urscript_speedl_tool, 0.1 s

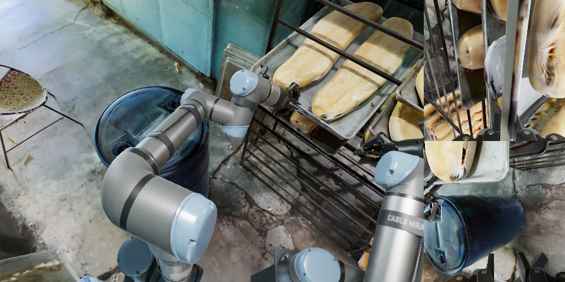R 430 641 342, -41 82 40, 60 57 -56, 30. L 313 728 599, 73 63 27, 47 -74 49, 16. Camera 1063, 1 85 52, 100 -1 0

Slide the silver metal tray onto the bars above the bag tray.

speedl(in_tool([0.000, 0.000, 0.000, 0.00, 0.00, 0.00]), a=5) # right
rq_move(168) # right
speedl(in_tool([0.003, 0.001, 0.007, 0.00, 0.00, 0.00]), a=5) # left
rq_move(255) # left
